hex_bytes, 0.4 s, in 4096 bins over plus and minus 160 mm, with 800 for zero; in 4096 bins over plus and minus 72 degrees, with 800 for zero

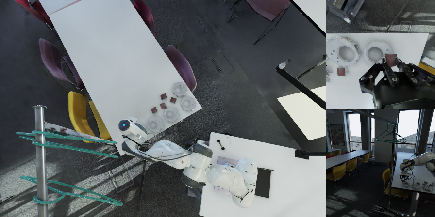R -228 1374 167, -1 100 -3, -86 -2 -50, 34. Camera 1442, 0 97 26, 100 0 0

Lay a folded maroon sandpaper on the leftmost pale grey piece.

7FB80487C800800800FFF
